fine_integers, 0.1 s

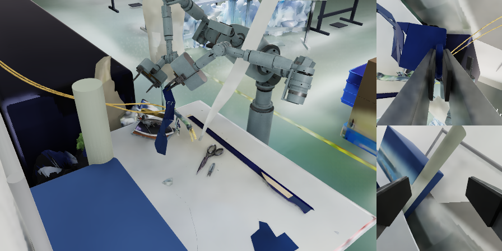R 632 -56 422, 79 62 -2, 49 -60 63, 79. L 583 123 471, 44 -59 -67, 39 -55 74, 8. Camera 1268 1301 1185, -46 -68 -56, -83 56 0
63211,-5642,42154,17551,13940,21910,7912,58270,12282,47100,22200,7179,3299,848

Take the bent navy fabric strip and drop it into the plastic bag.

61326,-1260,43124,20561,12601,22224,7914,58425,12433,46563,22233,7137,3266,0
